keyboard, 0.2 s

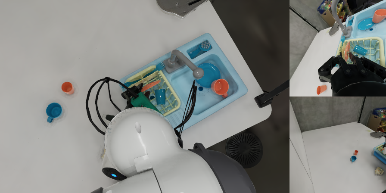R -3 960 259, 22 56 80, 62 55 -55, 36. Camera 1097, 0 97 24, 100 0 0

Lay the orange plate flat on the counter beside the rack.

> a1
